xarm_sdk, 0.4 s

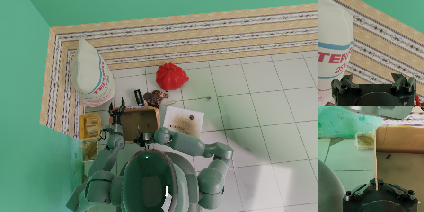R 270 173 251, -1 69 -73, 99 8 6, 4. L 524 278 384, 98 10 -17, 17 -87 46, 89. Camera 53 -24 1584, 34 2 -94, 1 -100 -1
right.set_servo_cartesian([269.6, 172.9, 251.1, 175.2, -43.2, 98.0])
right.set_gripper_position(32)
left.set_servo_cartesian([523.8, 278.2, 383.8, 110.6, -60.8, 77.8])
left.set_gripper_position(786)

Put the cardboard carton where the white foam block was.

right.set_servo_cartesian([263.3, 201.1, 210.9, 175.4, -43.3, 98.2])
right.set_gripper_position(0)
left.set_servo_cartesian([523.7, 278.3, 383.6, 110.8, -60.7, 77.5])
left.set_gripper_position(779)
